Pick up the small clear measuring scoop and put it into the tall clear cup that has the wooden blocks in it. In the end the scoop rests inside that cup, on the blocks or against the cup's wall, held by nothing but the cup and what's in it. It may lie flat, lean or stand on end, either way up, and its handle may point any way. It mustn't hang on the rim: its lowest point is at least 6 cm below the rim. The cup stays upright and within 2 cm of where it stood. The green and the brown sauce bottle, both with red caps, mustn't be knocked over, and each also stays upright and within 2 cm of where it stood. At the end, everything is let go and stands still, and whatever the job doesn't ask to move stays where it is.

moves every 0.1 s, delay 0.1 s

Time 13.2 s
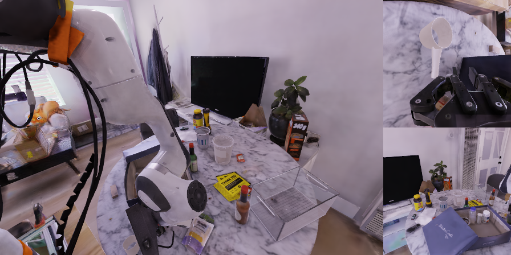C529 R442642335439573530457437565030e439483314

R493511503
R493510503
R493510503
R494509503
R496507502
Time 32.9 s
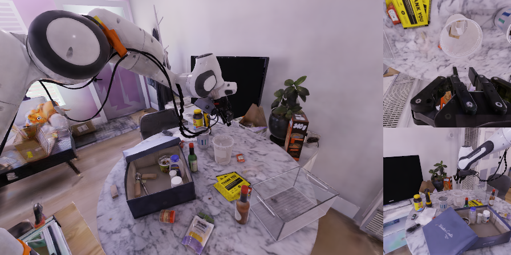C529 R539594423531594513458501591028e436499335

R500506505
R501503505
R502501503
R502500501
hold
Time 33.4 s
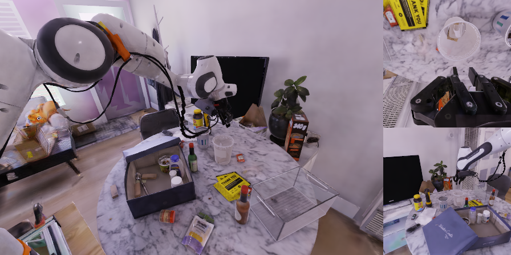C529 R538596424528595513457500591028e437501336

hold
hold
hold
hold
hold
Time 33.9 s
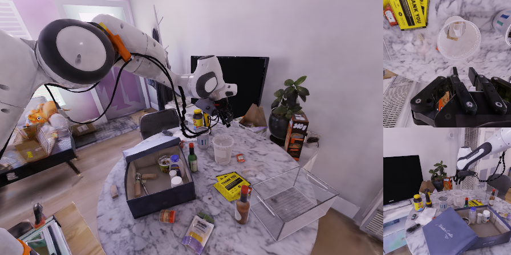C529 R539596425528595513458500591028e437502337

hold
hold
hold
hold
hold
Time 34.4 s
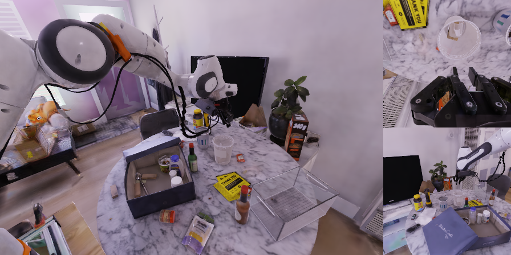C529 R539596424529595513458500591028e437502337

hold
hold
hold
hold
hold
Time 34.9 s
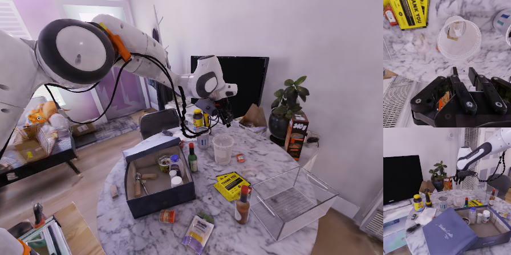C529 R539596424529595513458500591028e437502337

done
